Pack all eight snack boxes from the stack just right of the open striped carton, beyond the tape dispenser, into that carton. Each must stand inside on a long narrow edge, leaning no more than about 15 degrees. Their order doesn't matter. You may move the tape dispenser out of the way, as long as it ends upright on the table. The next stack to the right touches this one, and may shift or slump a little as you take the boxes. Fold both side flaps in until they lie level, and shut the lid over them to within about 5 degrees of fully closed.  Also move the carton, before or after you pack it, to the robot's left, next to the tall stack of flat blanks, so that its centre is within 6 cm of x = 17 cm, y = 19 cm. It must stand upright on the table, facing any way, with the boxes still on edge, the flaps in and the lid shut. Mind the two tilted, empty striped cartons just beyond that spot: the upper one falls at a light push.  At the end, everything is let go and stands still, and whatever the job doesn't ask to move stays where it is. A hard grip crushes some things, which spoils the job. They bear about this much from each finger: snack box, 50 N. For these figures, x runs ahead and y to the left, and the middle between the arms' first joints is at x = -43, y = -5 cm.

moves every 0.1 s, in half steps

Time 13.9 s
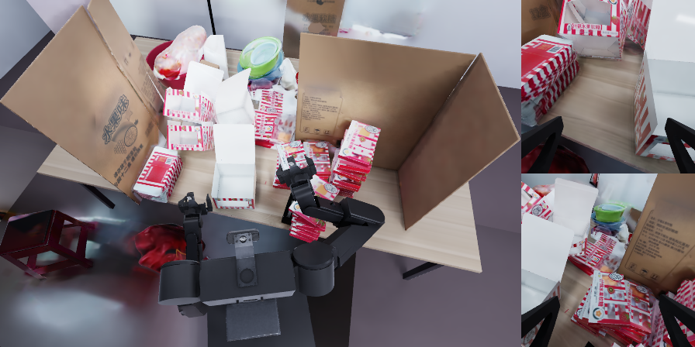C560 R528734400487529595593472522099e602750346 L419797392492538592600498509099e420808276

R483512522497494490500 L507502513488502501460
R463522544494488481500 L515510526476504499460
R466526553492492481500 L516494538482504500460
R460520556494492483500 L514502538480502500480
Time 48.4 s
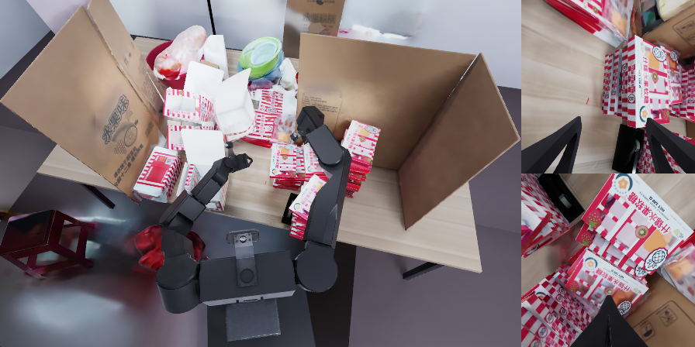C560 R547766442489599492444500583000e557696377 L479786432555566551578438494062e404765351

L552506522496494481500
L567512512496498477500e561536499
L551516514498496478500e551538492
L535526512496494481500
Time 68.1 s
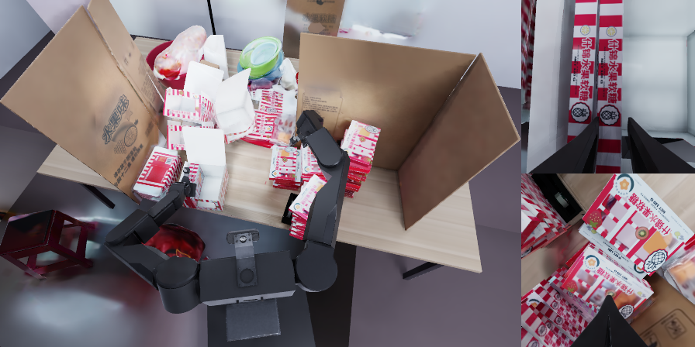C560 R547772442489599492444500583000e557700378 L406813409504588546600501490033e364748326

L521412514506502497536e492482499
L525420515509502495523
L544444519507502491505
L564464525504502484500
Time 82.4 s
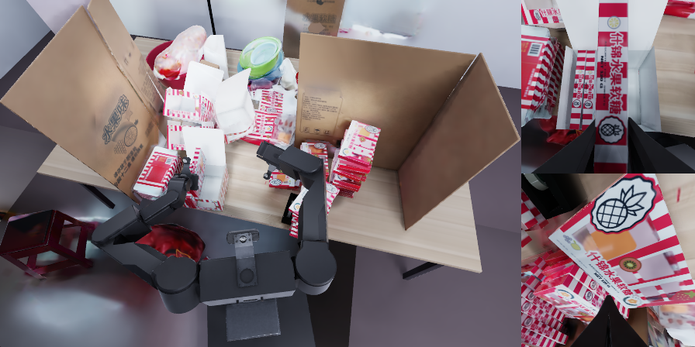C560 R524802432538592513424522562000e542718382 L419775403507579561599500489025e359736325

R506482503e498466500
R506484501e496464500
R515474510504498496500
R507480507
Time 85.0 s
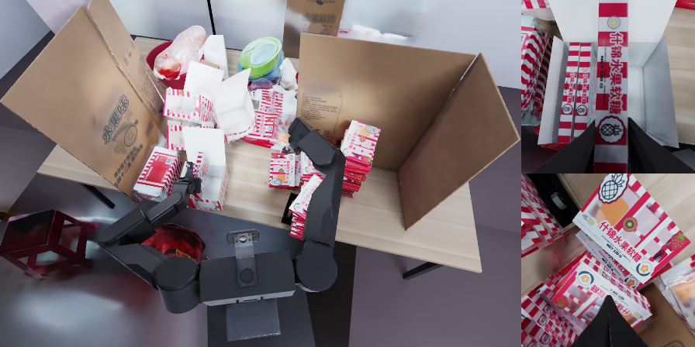C560 R542781440494599491438503578000e553700379 L419789406508578562599499489025e361743325

R558472525499520512500e528516497 L497514492496502502490
R531496513503516508500 L500524502490502503490
R510518497 L497538508487500505490
R507516495 L496550514489500505490
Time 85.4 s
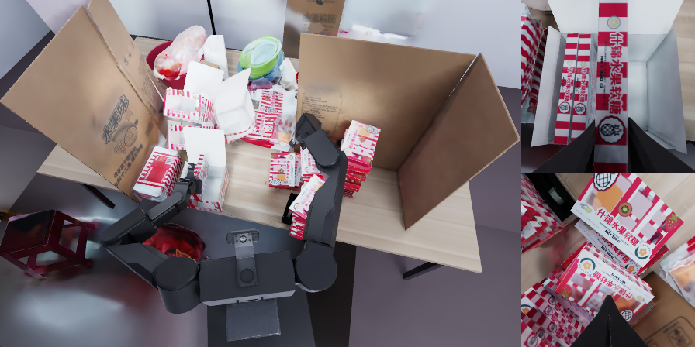C560 R547778442490599493443500582000e555701379 L419795407507582557599500488025e363744326

R506510497 L495556511493500505490e515528508
R506508497 L487560509495498506490e514532504
R508508497 L481570504493498507490
R508506497e516514500 L479564506495498508490
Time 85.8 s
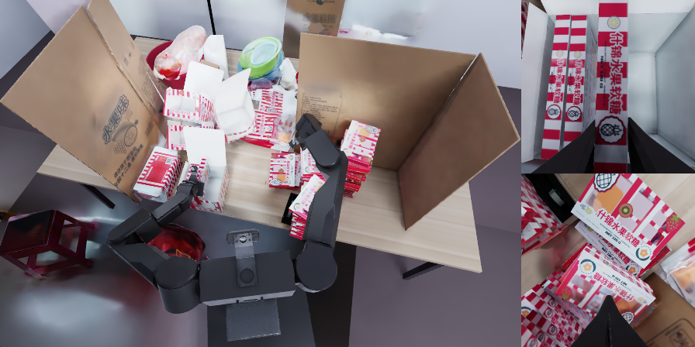C560 R547778442490599493444500583000e556702379 L417806409505584554599502488025e365749328

R506502499e514514500 L473552507499498510490
R494504497 L470548501499498510490
L470540501499500510490
L470538503499500510490
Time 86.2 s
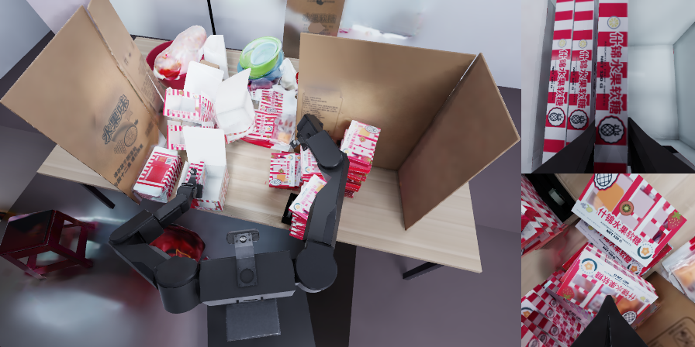C560 R548779442488599493445500583000e558703379 L413814410501584554599507488025e366751328

L478534502498500502490
L484532498496498496490
R494500499 L486528496497496494490
L490526497499498494490
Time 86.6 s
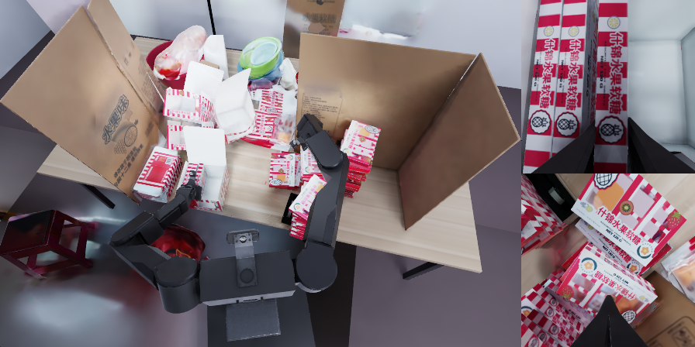C560 R548779442489599493445500583000e558703379 L411819410504584554599504488025e366753327

L492518497
L492510497
L494508497498498500514
L494508497
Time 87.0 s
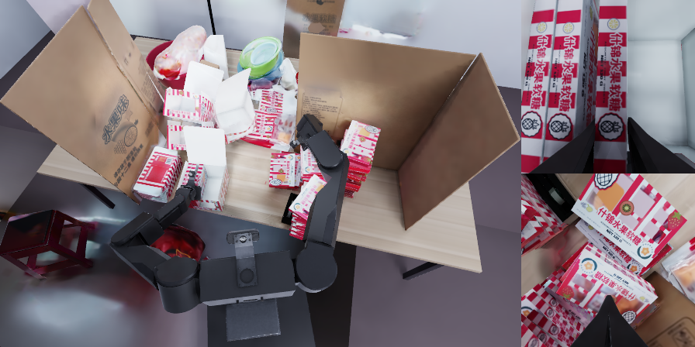C560 R548779442489599493444500583000e558703379 L411820410505584554599502488031e366753327

L494508495
L495508493498500502492
L495508493498500502491
L494506497498500502494
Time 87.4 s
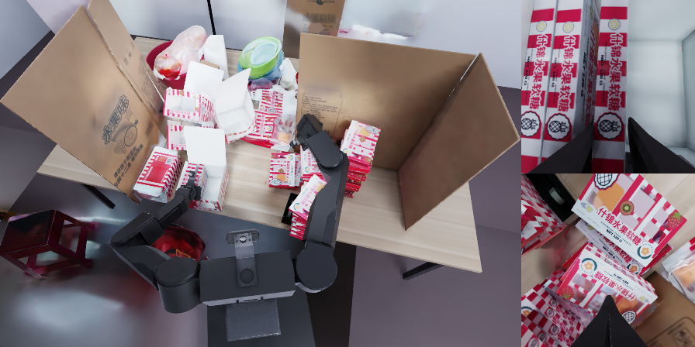C560 R548779442489599493444500583000e558703379 L411820410505584554599502488028e367754326

L496504498
L496504498e501508494
L496504498e501508494
L500506496
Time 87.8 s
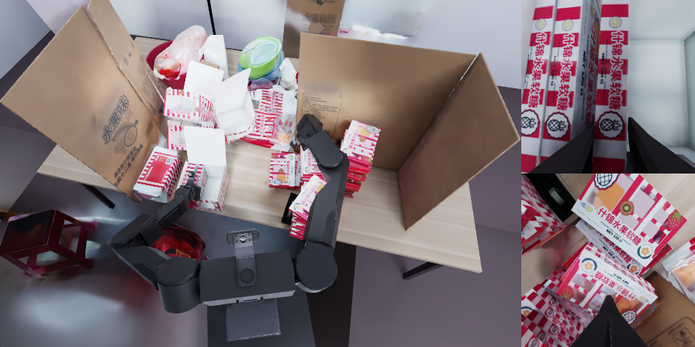C560 R548779442489599493444500583000e558703379 L410820410504584554599503488028e366754326

hold
L502490500
L500480500
L500468502
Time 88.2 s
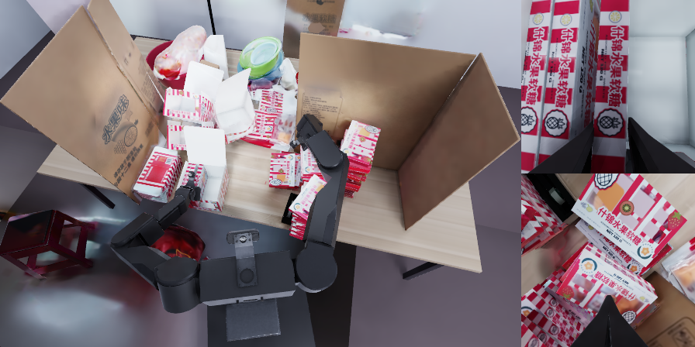C560 R548779442489599493444500583000e558703379 L410821409504585552599503489028e366754326

L501456506
L501448508506502499500
L499440512508502499500
L498428514508502499500
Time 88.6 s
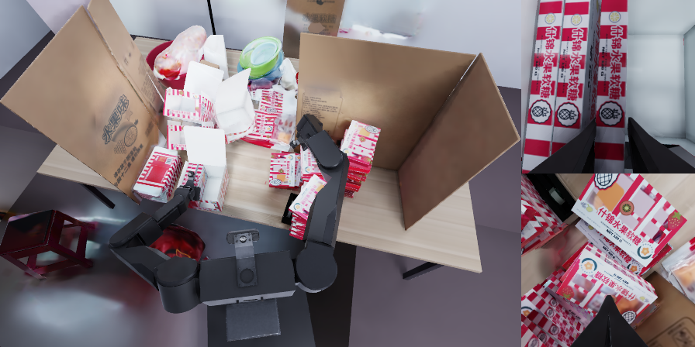C560 R548779442489599493444500583000e558703379 L410818408503586550599503488028e365752325

L502416514506502499500
L522404519509502493535
L542402523510500487535
L542420519509502489523
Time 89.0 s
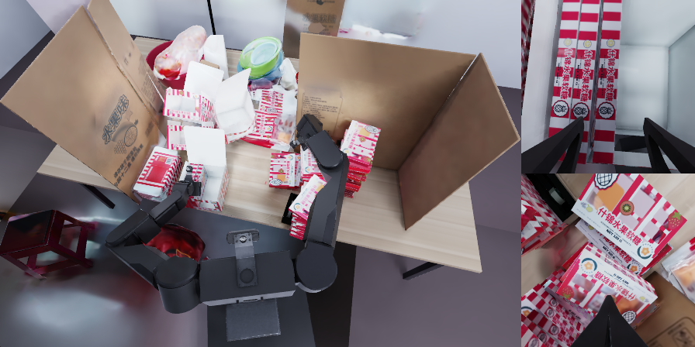C560 R548779442489599493444500583000e558703379 L412807409505586550600499491059e365749326

L558444523510504487505
L580462525506504481500
L600466527507504477500e537538528
L568470522506502483500e526530517
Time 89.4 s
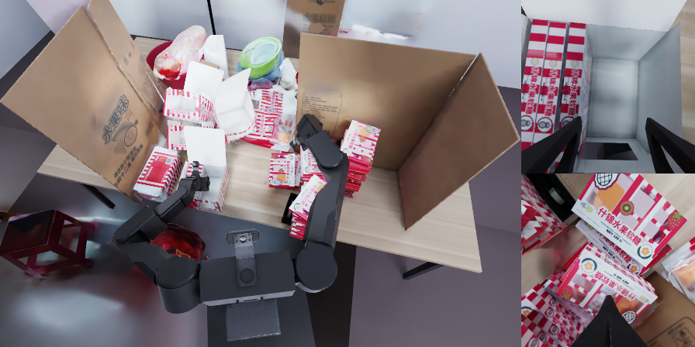C560 R548779442489599493444500583000e558703379 L425802413516584552599488490062e369752331

L559480517506500483500
L563488513502500482500
L580486519502500478500
L562484517504500484500
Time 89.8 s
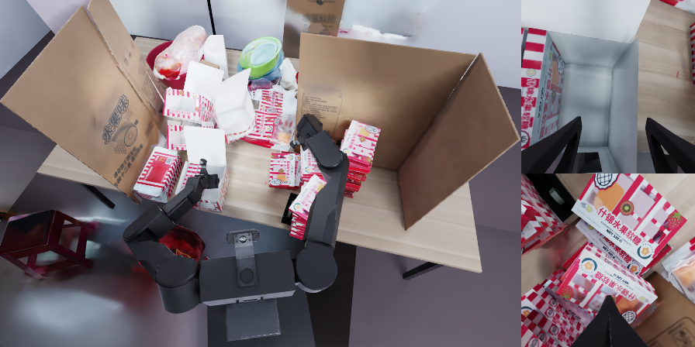C560 R548779442489599493444500583000e558703379 L438802415525582552597477490062e375758334

L553486514502498484500
L556486518502496480500
L574486522502498478500
L561488513502502484500
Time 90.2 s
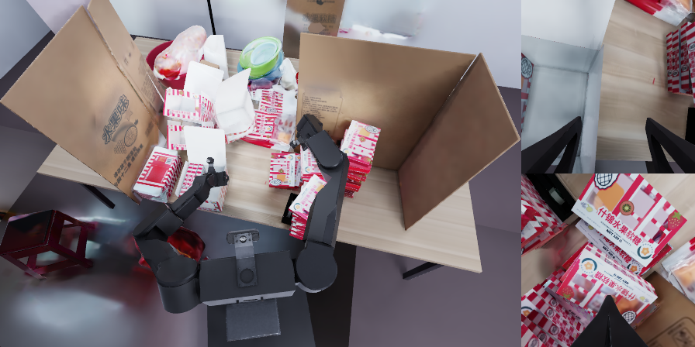C560 R548779442489599493444500583000e558703379 L449801417534578552594466491062e381763337

L553488514502500484500e537532510
L554488518500496482500e541536509
L574488522500496478500
L561484515502500484500
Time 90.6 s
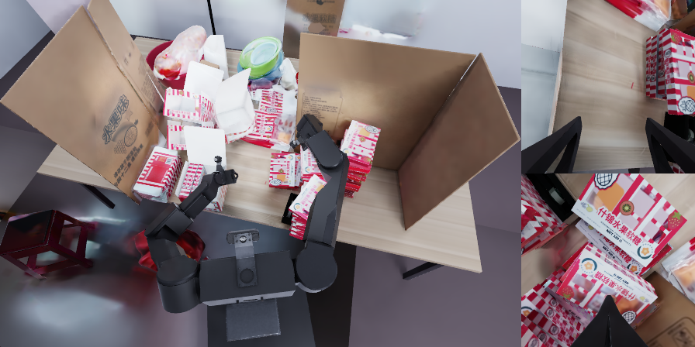C560 R548779442489599493444500583000e558703379 L461801420542574552589455492062e390769340

L549486515502498484500
L552488520502496480500
L572490520501496476500
L559488511500500484500
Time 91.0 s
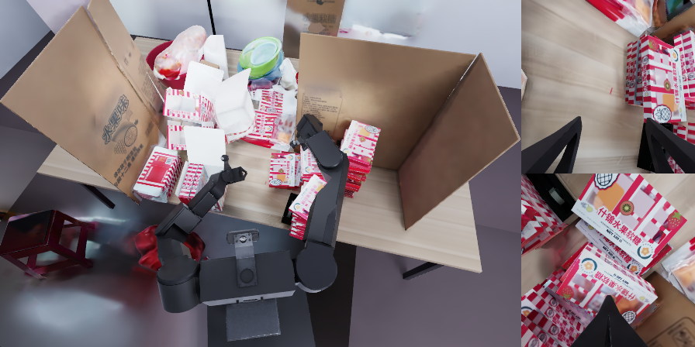C560 R548779442489599493444500583000e558703379 L473800422549569553583445494062e397773342

L549492512500498482500
L550494520503496476500
L559502517501496476500
L565506509499498474500
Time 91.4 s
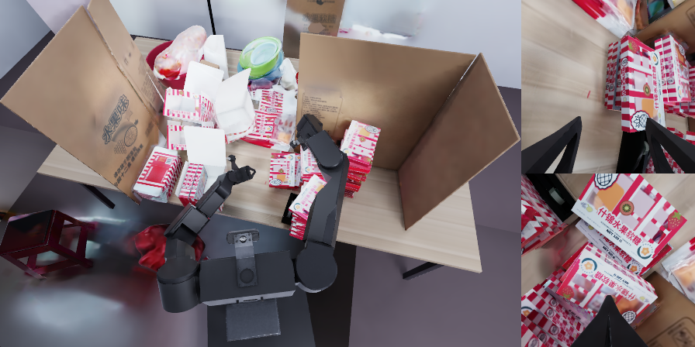C560 R548779442489599493444500583000e558703379 L484801425558561554575434494062e406778342

L553506512499496474500
L537512512498494478500e546534485
L523506509498498486500e532524487
L519504508499498488500
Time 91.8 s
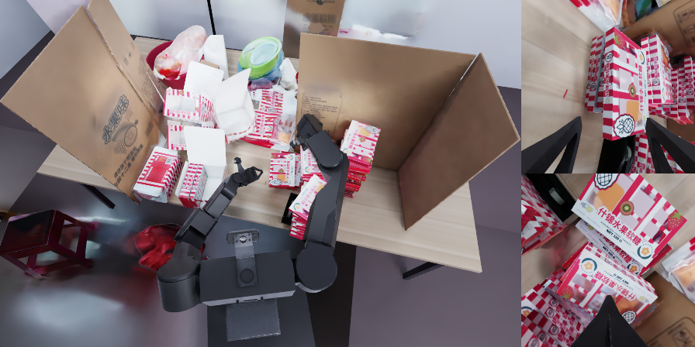C560 R548779442489599493444500583000e558703379 L492804425565553554565424496062e413783340

L515498514504496486500
L515502510500496486500
L516504502497498488500
L511498505501498490500
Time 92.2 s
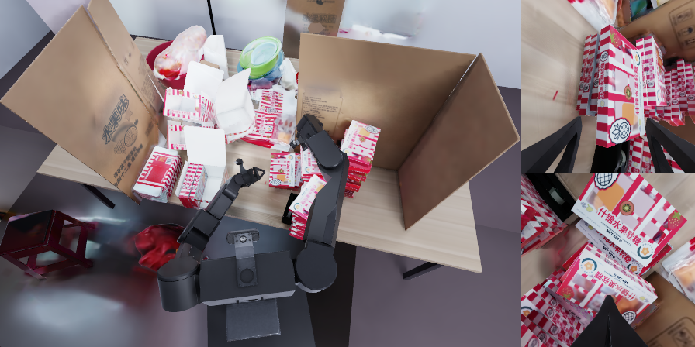C560 R548779442489599493444500583000e558703379 L495806426568549554560420496062e416785339

L511496507501498490500
L511498507501498490500
L513498506501498490500
L508496505499498492500
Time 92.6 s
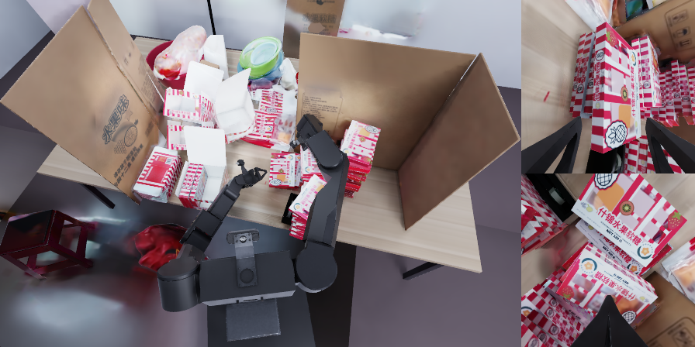C560 R548779442489599493444500583000e558703379 L498807427571545555556417497062e418786338

L501492506
L499488506
L499486506
L499486506
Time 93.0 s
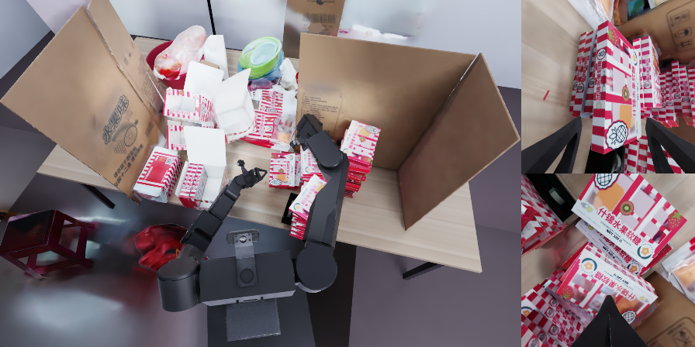C560 R548779442489599493444500583000e558703379 L498807427571545555555417497062e419787338

L499486506
L502488504
L502490502
L502492502
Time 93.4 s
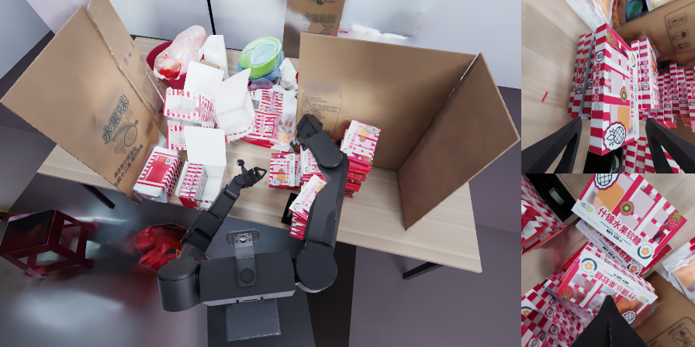C560 R548779442489599493444500583000e558703379 L498807427571544555554416498062e419787338

L500492502
L500494502
L500496502
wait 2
L514524500
L527552497502502500500
L529572495
L525582491491502505500
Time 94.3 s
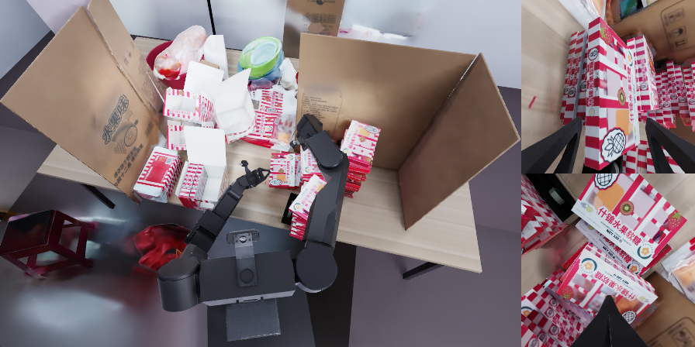C560 R548779442489599493444500583000e558703379 L503811428573540555552415494062e423787339

L527578489493502505500
L531554489495502506500
L534534488493502505500
L535516492
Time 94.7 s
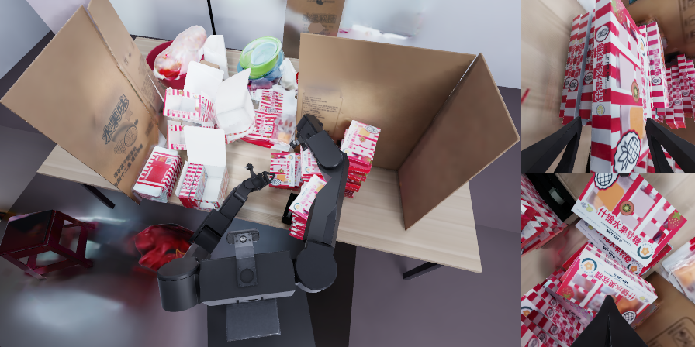C560 R548779442489599493444500583000e558703379 L509817427573542554553415495062e428787339

L539508494
L525508495
L508508497
L496494500502498504495
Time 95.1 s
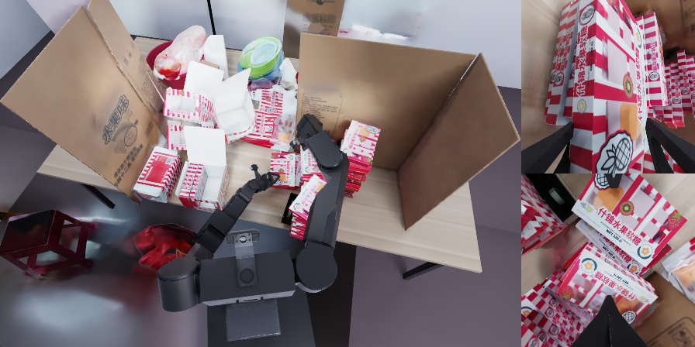C560 R548779442489599493444500583000e558703379 L514818426573543553553415497061e432787340

L498476500502498504495
L512448499504502502485e490486515
L522432500504502500485e492482521
L534414502508504501488
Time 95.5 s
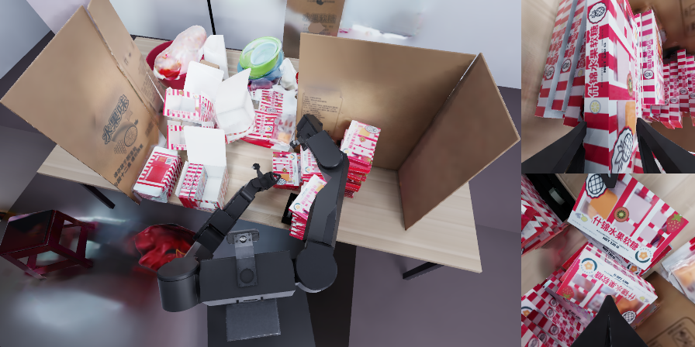C560 R548779442489599493444500583000e558703379 L517812425571546553555416500042e432786342

L538402506508502499500
L532432504508504499485
L526458501508504497485
L508488501504502500485
